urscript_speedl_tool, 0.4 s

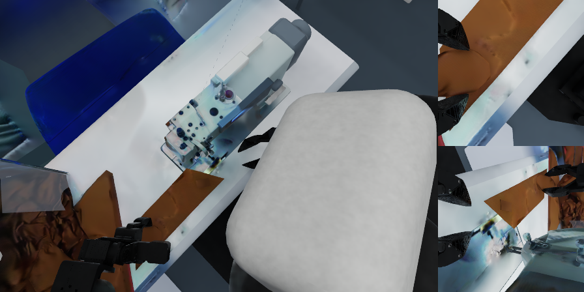R 76 815 141, -78 57 -25, -30 0 95, 39. L -218 851 -105, 14 99 -1, -8 0 -100, 66. Camera 872, 0 98 21, 100 0 0

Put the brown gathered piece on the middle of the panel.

speedl(in_tool([0.000, 0.000, 0.000, 0.00, 0.00, 0.00]), a=5) # right
rq_move(143) # right
speedl(in_tool([0.007, -0.002, -0.026, 0.01, 0.00, 0.00]), a=5) # left
rq_move(91) # left
